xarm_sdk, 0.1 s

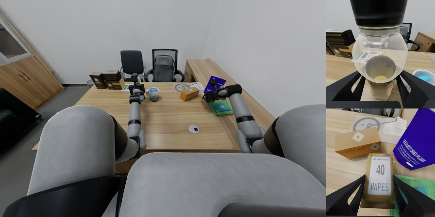R 639 -293 94, 67 16 -73, 22 -97 -1, 65. L 720 273 133, 97 16 -21, 16 -99 0, 67. Base. Camera 63 61 553, 69 0 -72, 1 -100 1
right.set_servo_cartesian([639.1, -292.9, 94.5, -179.6, -43.4, 12.6])
right.set_gripper_position(609)
left.set_servo_cartesian([719.8, 272.8, 133.3, -179.3, -78.1, 8.8])
left.set_gripper_position(631)
base.move(0.0, 0.0, 0.0)

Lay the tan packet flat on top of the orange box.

right.set_servo_cartesian([640.6, -291.1, 98.3, -179.6, -43.5, 12.4])
right.set_gripper_position(224)
left.set_servo_cartesian([719.9, 270.7, 128.6, -179.5, -77.9, 8.7])
left.set_gripper_position(306)
